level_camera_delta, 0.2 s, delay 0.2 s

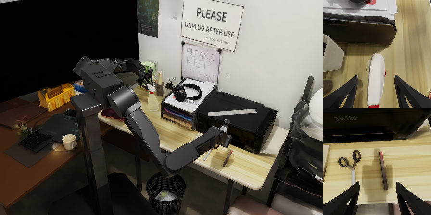R 342 1097 1266, 40 77 51, 80 -2 -60, 59. L -84 1065 1817, 54 77 -33, -53 1 -85, 58. Camera 1255, 0 56 83, 100 0 0

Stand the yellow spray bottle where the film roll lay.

R500500500500500500501 L513515489500501500481
